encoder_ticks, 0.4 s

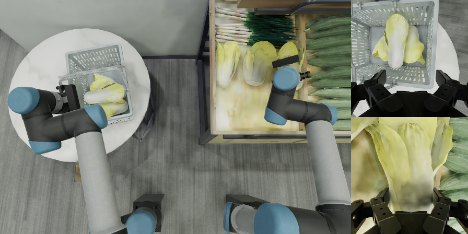R joints -190 -83 103 -139 -117 -26, 607 -362 300, 33 -52 -79, 5 -83 56, 68. L joints -162 -90 96 -107 -99 94, 475 532 328, 23 -9 -97, -95 -24 -21, 85. Camera 220 139 1197, 23 0 -97, 1 -100 0
-115,1106,3223,472,719,1756,68,206,1020,3144,828,921,3116,85

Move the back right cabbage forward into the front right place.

-114,1091,3216,498,718,1757,27,206,1019,3144,828,921,3116,85
